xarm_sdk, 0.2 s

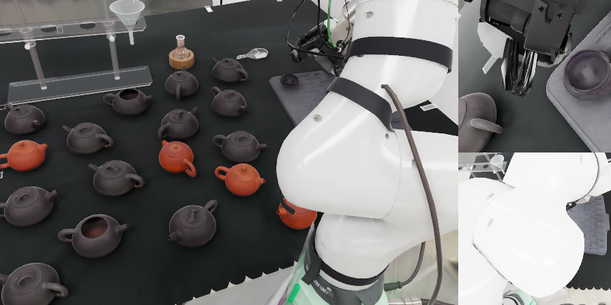R 641 -257 127, 56 49 -67, 72 -68 10, 54, tips -13 -77 260, -14 1 267, -38 -48 187, -55 -49 184, -73 -50 175. Camera -247 307 724, 66 -27 -70, -35 -94 4
arm.set_servo_cartesian([641.2, -256.6, 127.3, 171.4, -47.0, 52.9])
arm.set_gripper_position(487)
arm.move_thumb(-13.2, -77.0, 260.5)
arm.move_index(-14.3, 1.4, 266.9)
arm.move_middle(-37.7, -48.3, 187.5)
arm.move_ring(-55.5, -48.7, 183.6)
arm.move_little(-73.4, -50.3, 174.9)

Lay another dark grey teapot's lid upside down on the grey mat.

arm.set_servo_cartesian([650.2, -319.6, 84.8, 180.3, -55.6, 41.6])
arm.set_gripper_position(307)
arm.move_thumb(-13.1, -77.2, 260.5)
